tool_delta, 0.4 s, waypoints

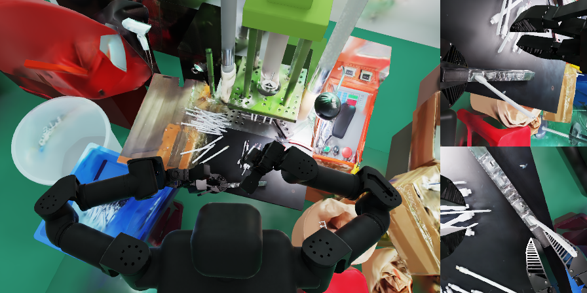R 88 1103 364, -23 95 21, -81 -30 50, 28. L -10 1123 289, 76 64 4, 6 0 -100, 17. Camera 1146, -2 93 37, 100 2 0

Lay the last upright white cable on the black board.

R526492469473544533501 L500500500500500500483
